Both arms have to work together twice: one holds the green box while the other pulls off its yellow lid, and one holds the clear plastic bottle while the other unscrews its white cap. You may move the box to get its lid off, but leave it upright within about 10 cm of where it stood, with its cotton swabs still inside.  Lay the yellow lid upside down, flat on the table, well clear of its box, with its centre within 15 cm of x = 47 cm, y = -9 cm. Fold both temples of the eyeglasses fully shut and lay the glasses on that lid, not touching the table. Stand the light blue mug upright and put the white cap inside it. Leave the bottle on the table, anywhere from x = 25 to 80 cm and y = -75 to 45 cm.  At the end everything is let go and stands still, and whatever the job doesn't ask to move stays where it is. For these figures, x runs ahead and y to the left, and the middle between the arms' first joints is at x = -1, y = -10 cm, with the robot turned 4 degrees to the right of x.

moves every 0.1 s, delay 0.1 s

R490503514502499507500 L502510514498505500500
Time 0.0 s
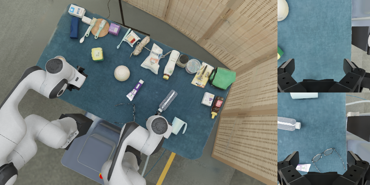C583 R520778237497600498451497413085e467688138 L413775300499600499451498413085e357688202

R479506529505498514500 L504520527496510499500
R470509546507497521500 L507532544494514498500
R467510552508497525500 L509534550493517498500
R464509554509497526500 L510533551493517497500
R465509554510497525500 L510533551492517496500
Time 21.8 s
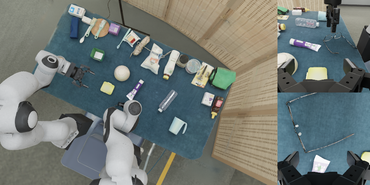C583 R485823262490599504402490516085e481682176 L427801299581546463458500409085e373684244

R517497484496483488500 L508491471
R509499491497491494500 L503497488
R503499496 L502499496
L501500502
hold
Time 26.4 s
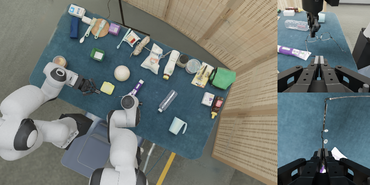C583 R493826274501600506401500513004e484685188 L438805285580547463458500409001e375682234

R502488548503513521496 L514511491
R503485552503515523496 L514511491
R503487544502511519496 L512509492
R500491533502507514496 L508507495
R496497514501504507496 L503503498
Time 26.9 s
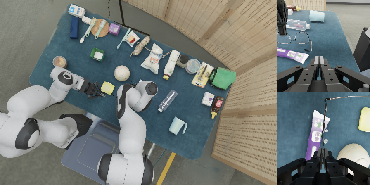C583 R495820296471595514412468535004e489689197 L445809281580547463458500409001e377682236

R497498504
R498499499
R499498500
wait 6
L511505496
L522510493
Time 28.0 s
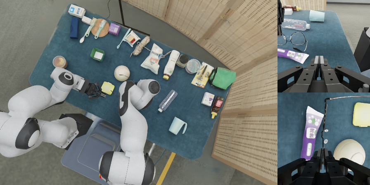C583 R495819298469594514413466535004e490689199 L446810281581546463458500409001e378683239

L533516493
L536516499
L533511514
L529508525
L528507528
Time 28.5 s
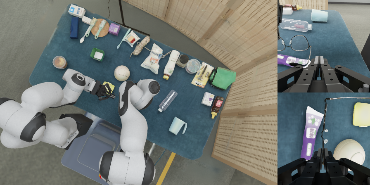C583 R495819298469594514413466535004e490689199 L462816283581547463459500409001e384686249

L529510522
L530511513
L529510512
L525510505
L524511502
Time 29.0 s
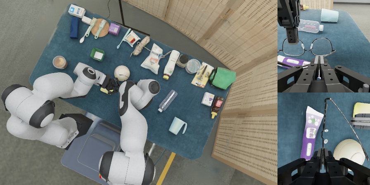C583 R495819298469594514413466535004e490689199 L476821291580547463458500409001e390691261

L521510497
L520509496
L500512506
L483516516
L481512533
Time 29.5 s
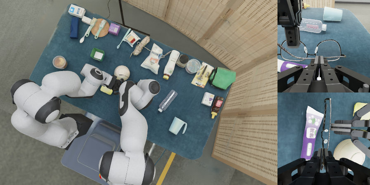C583 R495819298469594514413466535004e490689199 L479827293580548464459500409001e394695267

L493502541
L505493552
L505493555
L503491552
L503490547
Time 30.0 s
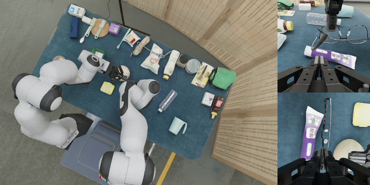C583 R495819298469594514413466535004e490689199 L478825319581547464459500409001e392700274

L504478523
L503468505
L497477480
L492493467
L492509459
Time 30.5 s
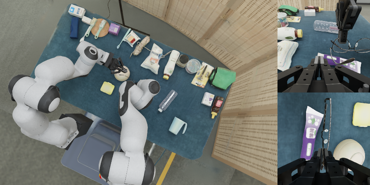C583 R495819298469594514413466535004e490689199 L478815318580547462458499409001e391697271

L496509461
L503508464
L507510465
L510512471
L512511477
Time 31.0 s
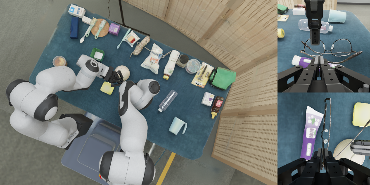C583 R495819298469594514413466535004e490689199 L480820299580547463458500409001e392694266

L513509485
L513509488
L511507493
L510504496
L506502500
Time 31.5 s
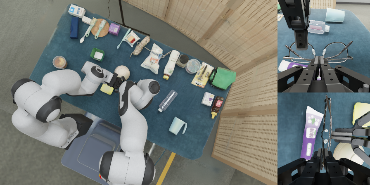C583 R495819298469594515413466535004e490689199 L485823293580547463458500409001e394695266

L503502500
R497500500 L502502500
R497500500 L502501500
R498500500 L502501500
R498500500 L502501501
R498500500 L502501500
R498500500 L502501500
R498500500 L491493504
L480484507
R487502502501499504496 L464474511
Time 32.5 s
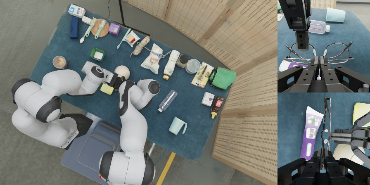C583 R494820298469594514413466535004e490690200 L482821295580547464459500409001e392693263

R477505505503498508496 L456471512
R461508508504496512496 L452478514501500502499
R455510510505496513496 L451485516502500504499
R454509510506496514496 L447493518502500506499
R455509510506496514496 L443496521501500506499
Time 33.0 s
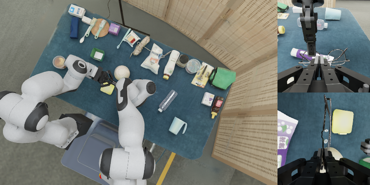C583 R473823301449584518420446527004e491692205 L457811303578552466459501409001e382687254

R455509510506497515496 L440498523502500507499
R454510511506497515496 L441497522502500507499
R459512510506497513496 L443496522502499507499
R464514509506497511496 L443496522502499506499
R478518507504499507496 L454498518502500505499
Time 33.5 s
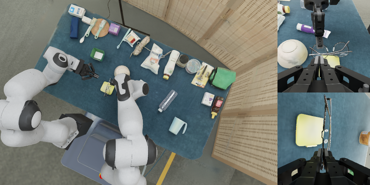C583 R449828305429567521435426516004e494699214 L425810316572563470462500408001e376685251

R490523504502500504496 L467497513501501504499
R500522502 L487499505
R501519502 L497500501
R502513501
R501509501
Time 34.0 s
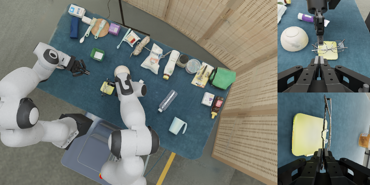C583 R447838305426564522438423515004e497706221 L417810319570565470461500408001e373685251

R501505501
R501503501
R502502501
R502502501
R502502501
R501502501
R501502500
R501501500
R501501500500500499520
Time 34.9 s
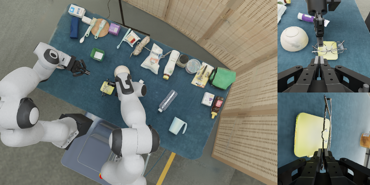C583 R447839306426564522438423514004e497707222 L417810319570566470461500408001e373685251

R502501500500500499520
R501500500500500500518
R498498500500499501509
hold
hold
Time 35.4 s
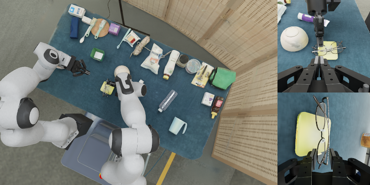C583 R447840306427564522437424514024e497707223 L417810319570566470461500408001e373685251

hold
hold
R507498497
R513497495
R519492493
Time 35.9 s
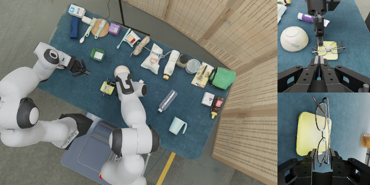C583 R450839305427564522437424514024e497705221 L417810319570566470461500408001e373685251

R520487493
R523477492
R526470490
R532469488505495496500
R535473486509491492500
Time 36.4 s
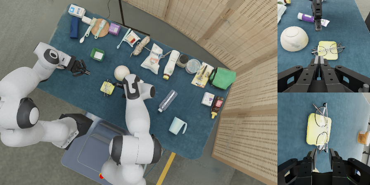C583 R463827301427565522435425509024e498699212 L417810319569566470461500408001e373685251

R540484485515482486500
R544490483520474482500
R548496483522469479500
R550498482523466478500
R549498482521464479500
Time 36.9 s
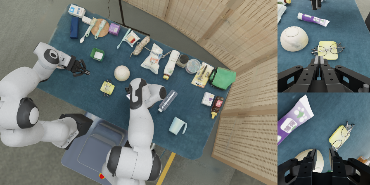C583 R488822293443580517425458449024e497692201 L417810319569566470461500408001e373685251

R549498482519463479500
R550498483516462480500
R550497483515461480500
R549497483513459481500
R550497483511458481500
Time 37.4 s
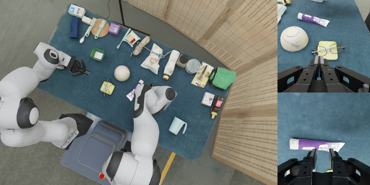C583 R515821285466593510478503402024e497689195 L417810319569566470461500408001e373685251

R550498482508458483500
R550497483506457483500
R552497483503455484500
R552497484502454484500
R542505487500464488500
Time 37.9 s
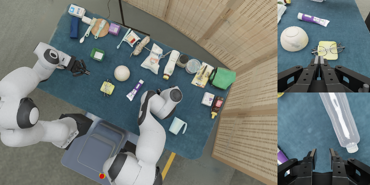C583 R542819276492600501562506421024e499689193 L417810319569566470461500408001e373685251

R533513490499473491500
R514520497499486495500
R504520502501497498500
R499511502
R500503501
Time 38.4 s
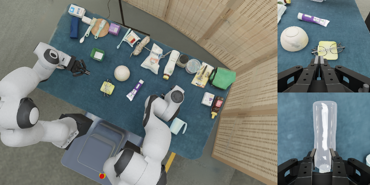C583 R550828273500600500578500438024e503691195 L417810319569566470461500408001e373685251

R500497501
R500498501
hold
hold
hold
R500503499500500500540
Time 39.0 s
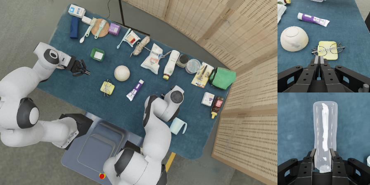C583 R550827273500600500578500438024e504691196 L417810319569566470461500408001e373685251

R501507498500500500540
R501510497500500500540
R501511498500500500536
R500510498500500500528
R501508499500500500519
